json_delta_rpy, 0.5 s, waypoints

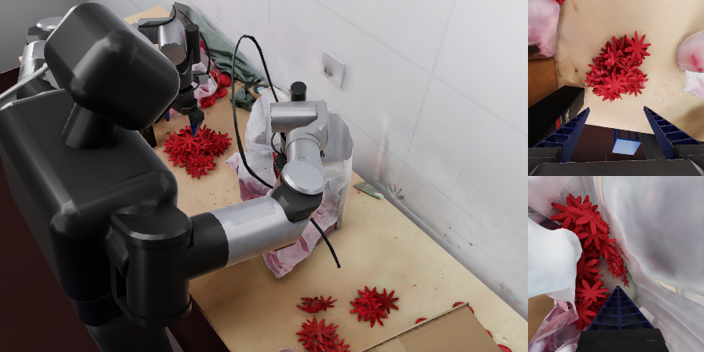R 497 24 127, 20 22 -95, 95 -28 14, 0. L 340 366 141, 0 0 -100, 24 -97 0, 103. Camera -114 -619 1141, 40 52 -75, 80 -61 0

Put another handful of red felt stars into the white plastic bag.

{"right": {"position": {"x": 0.1, "y": 0.1, "z": 0.2}, "rotation": {"roll": 0.0, "pitch": 0.1, "yaw": 0.1}}, "left": {"position": {"x": 0.0, "y": 7.5, "z": -2.5}}}
